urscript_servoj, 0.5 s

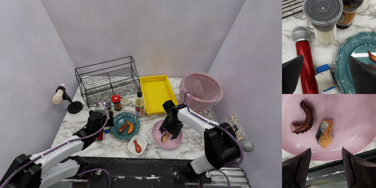R joints 23 89 56 -56 1 57, 209 -184 55, 2 0 -100, -55 -83 -1, 61. L joints -28 61 21 11 -23 -12, 302 219 99, 90 -2 -44, -2 -100 0, 87. Camera -104 -24 846, 63 1 -78, 2 -100 0
servoj([0.4005, 1.5532, 0.9789, -0.9691, 0.0170, 0.9882]) # right
rq_move(77) # right
servoj([-0.4842, 1.0588, 0.3737, 0.1877, -0.4076, -0.2148]) # left
rq_move(1) # left

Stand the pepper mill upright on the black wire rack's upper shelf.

servoj([0.4025, 1.5611, 1.0114, -1.0267, 0.0082, 1.0104]) # right
rq_move(79) # right
